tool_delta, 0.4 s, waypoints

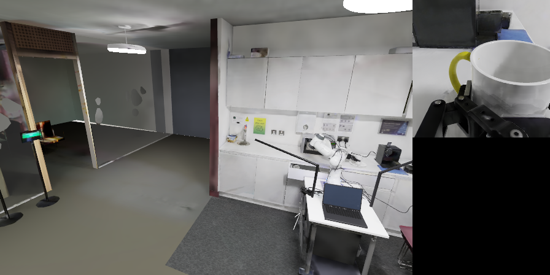R 1999 1090 2478, 93 23 -30, -31 1 -95, 83. Camera 1160, 0 30 95, 100 0 0

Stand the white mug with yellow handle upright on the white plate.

R485499506501501499460
